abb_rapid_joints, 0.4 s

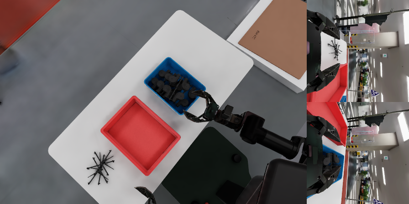R joints 26 -13 8 -119 -8 -3 2, 452 -147 177, 97 26 -2, 26 -97 -2, 95. L joints 40 0 19 -120 13 -12 -13, 374 360 169, 100 7 -3, 7 -100 -1, 95. Camera 401 112 1098, 16 -16 -97, -75 -66 -2
T_ROB_R: MoveAbsJ [26.2,-12.5,8.4,-119.4,-7.7,-2.6,1.7], vmax, fine, tool0;
T_ROB_R: g_MoveTo 95.2;
T_ROB_L: MoveAbsJ [39.7,0.4,19.4,-120.4,12.7,-11.6,-13.0], vmax, fine, tool0;
T_ROB_L: g_MoveTo 95.2;

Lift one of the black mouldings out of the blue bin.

T_ROB_R: MoveAbsJ [23.8,-21.3,4.3,-122.5,-14.9,6.3,8.1], vmax, fine, tool0;
T_ROB_R: g_MoveTo 71.5;
